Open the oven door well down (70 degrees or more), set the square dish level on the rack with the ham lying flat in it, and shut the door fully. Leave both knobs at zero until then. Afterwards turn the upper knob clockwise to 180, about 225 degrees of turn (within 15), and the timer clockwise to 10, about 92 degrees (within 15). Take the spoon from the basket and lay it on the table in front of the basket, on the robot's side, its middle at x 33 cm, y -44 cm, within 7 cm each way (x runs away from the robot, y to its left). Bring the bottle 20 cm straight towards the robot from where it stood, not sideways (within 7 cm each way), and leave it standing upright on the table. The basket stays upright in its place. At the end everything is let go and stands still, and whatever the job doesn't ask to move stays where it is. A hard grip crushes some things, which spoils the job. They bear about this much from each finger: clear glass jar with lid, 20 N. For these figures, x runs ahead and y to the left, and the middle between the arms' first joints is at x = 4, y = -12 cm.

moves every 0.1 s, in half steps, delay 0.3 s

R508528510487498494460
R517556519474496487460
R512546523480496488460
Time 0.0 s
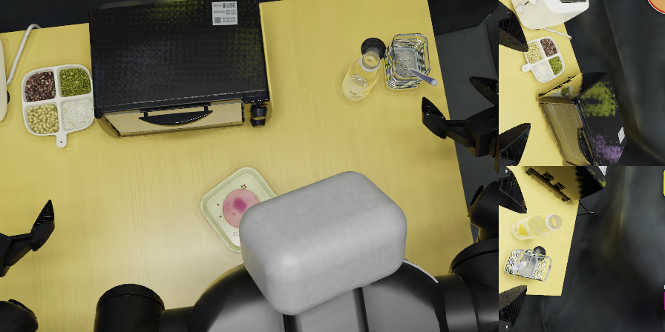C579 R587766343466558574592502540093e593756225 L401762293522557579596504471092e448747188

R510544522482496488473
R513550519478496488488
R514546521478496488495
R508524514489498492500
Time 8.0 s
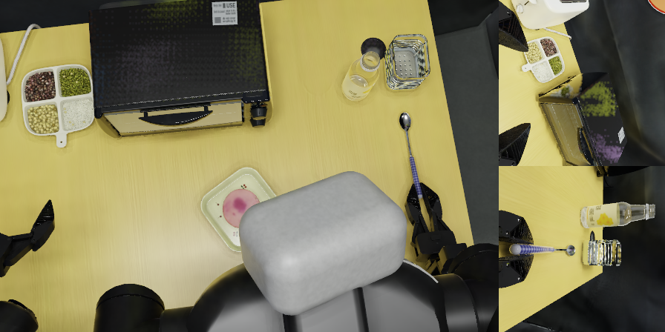C579 R592830305488530595599500513013e600743202 L401762293522557579596504471092e448747188

R498500500500500502524
R498498502500500500510
hold
hold
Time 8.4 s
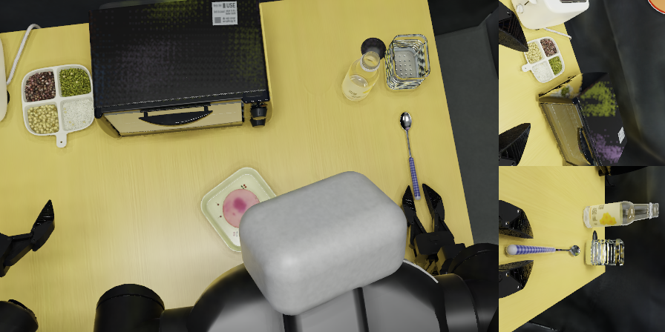C579 R592832305488531594599500513033e602743203 L401762293522557579596504471092e448747188

hold
hold
hold
hold
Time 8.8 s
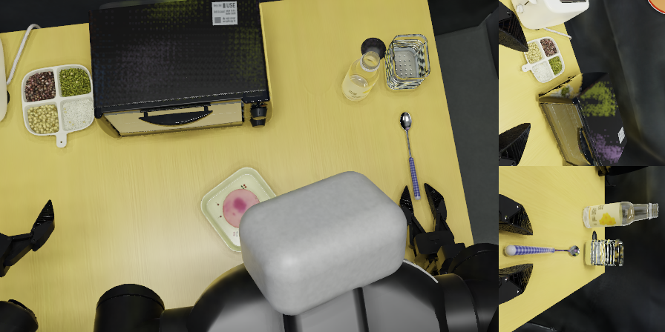C579 R592831305488531594599500513039e603741202 L401762293522557579596504471092e448747188

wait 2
R501464494
R500430490
R488418508500494500521
R476428530498492500521
R467428559498490500516
R460428572498488500506
R456426581498486498500
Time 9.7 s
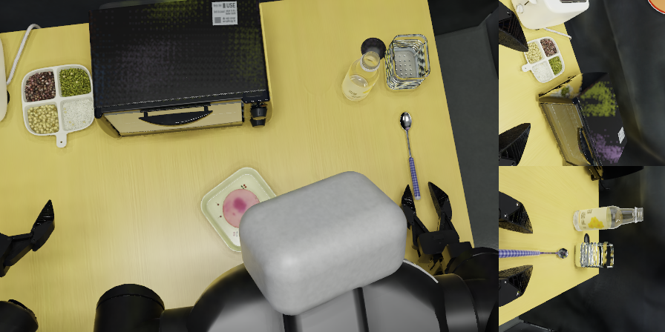C579 R589819306486533593599500515054e610734197 L401762293522557579596504471092e448747188

R457426579496486497500
R457426579498486500500
R454424581498486500500e530504536
R454426583498486500500e525514543
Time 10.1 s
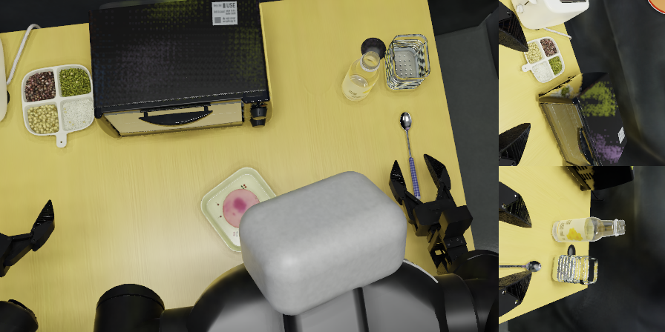C579 R582808319479537591597500522059e617729199 L401762293522557579596504471092e448747188

R453420587500486500500
R456424585498488498500
R456420585500488498500
R473444556502492500500
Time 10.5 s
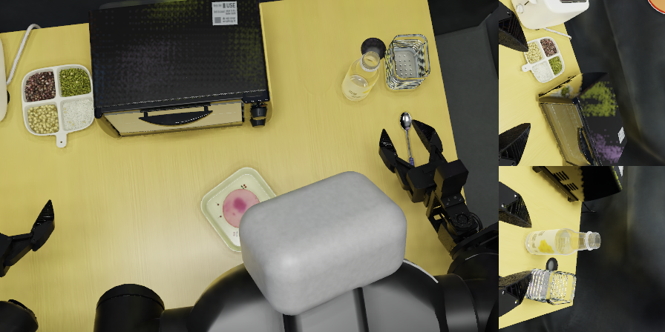C579 R573796333471541586595500532059e624730206 L401762293522557579596504471092e448747188

R493472525
R502498502
hold
hold
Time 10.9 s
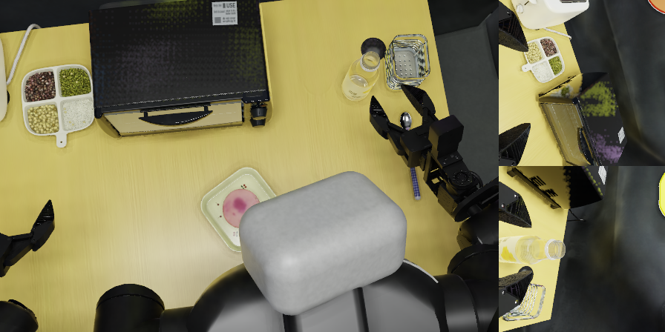C579 R566785346466543584593500538059e628733218 L401762293522557579596504471092e448747188

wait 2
R491512527
R480524551
R477524557
R475524556502500500495
R476526554502500500495
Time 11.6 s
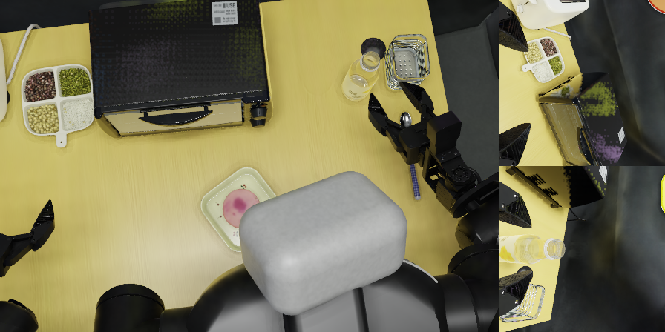C579 R565787349466543584593500538059e627735220 L401762293522557579596504471092e448747188

R480520543500500500491
R483516536500498500491
R486514532500498500492
R489512524500500500495e477520516
